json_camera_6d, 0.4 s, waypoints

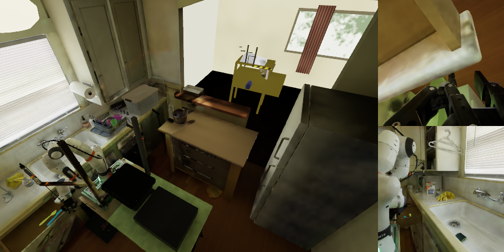R -1105 806 1655, 7 94 33, 89 -21 41, 31. Camera 1755, 0 -76 -64
{"arm": {"position": [-1.105, 0.806, 1.655], "rotation": [-0.455, -0.264, 0.850, 0.888, -0.205, 0.411], "gripper": 0.031}}

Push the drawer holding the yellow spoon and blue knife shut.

{"arm": {"position": [-1.157, 0.796, 1.673], "rotation": [-0.537, -0.331, 0.776, 0.842, -0.259, 0.473], "gripper": 0.030}}
